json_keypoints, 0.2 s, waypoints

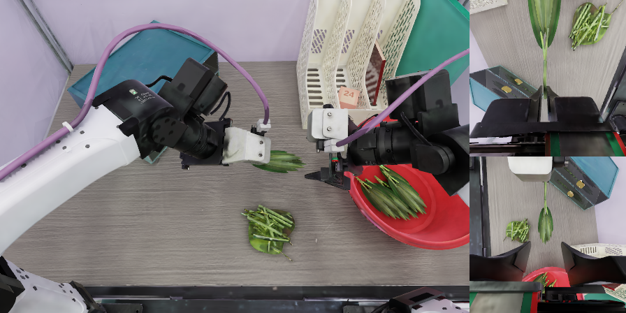R 266 -126 240, 26 79 -56, 94 -8 32, 71. L 291 62 198, 25 -40 -88, -95 7 -30, 7. Camera -7 4 707, 50 2 -86, 1 -100 -2
{"right": {"points": [235.3, -220.5, 306.3, 223.0, -121.9, 225.1, 308.8, -129.2, 254.1]}, "left": {"points": [261.1, 110.9, 303.8, 278.5, 63.3, 194.2, 303.7, 61.5, 202.2]}}

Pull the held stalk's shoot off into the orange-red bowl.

{"right": {"points": [236.0, -216.4, 307.8, 224.6, -117.0, 227.4, 310.9, -125.0, 257.5]}, "left": {"points": [262.0, 109.7, 316.5, 283.8, 58.1, 209.8, 304.0, 56.5, 216.9]}}
